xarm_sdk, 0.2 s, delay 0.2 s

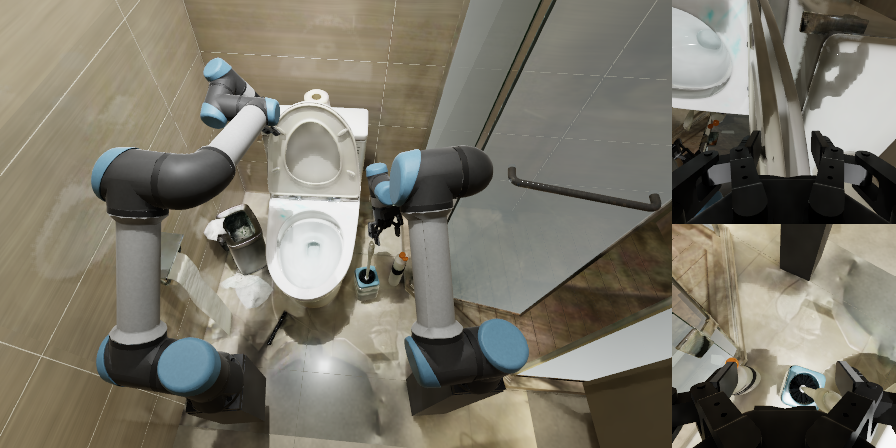R 504 -208 460, -49 -18 -85, -44 90 7, 85. L 813 193 772, 12 -48 -87, 99 3 12, 46. Camera -186 43 1641, 55 -4 -84, -6 -100 0
right.set_servo_cartesian([503.9, -207.9, 459.8, 175.6, -31.3, -151.8])
right.set_gripper_position(850)
left.set_servo_cartesian([813.4, 192.6, 772.1, 172.4, 29.0, 88.1])
left.set_gripper_position(457)

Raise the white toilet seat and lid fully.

right.set_servo_cartesian([525.3, -230.1, 438.4, 174.9, -34.3, -147.8])
left.set_servo_cartesian([826.4, 191.1, 764.7, 174.9, 28.6, 89.6])
left.set_gripper_position(557)
